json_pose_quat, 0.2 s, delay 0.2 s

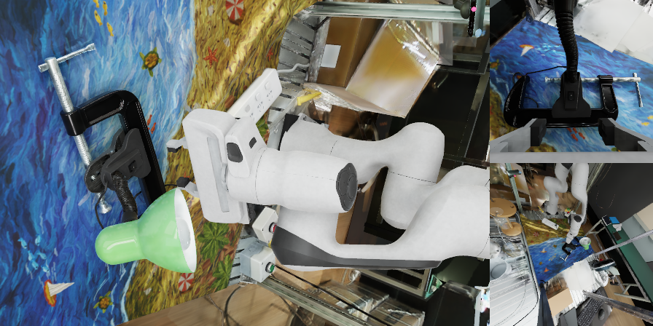R 551 34 137, 23 13 -96, 51 -86 0, 60. Camera 1075 -91 645, -80 14 -58, -59 -20 78
{"arm": {"position": [0.551, 0.034, 0.137], "rotation": [0.035, -0.956, -0.262, -0.128], "gripper": 0.060}}

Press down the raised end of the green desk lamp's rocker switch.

{"arm": {"position": [0.537, 0.028, 0.156], "rotation": [0.035, -0.956, -0.263, -0.128], "gripper": 0.078}}
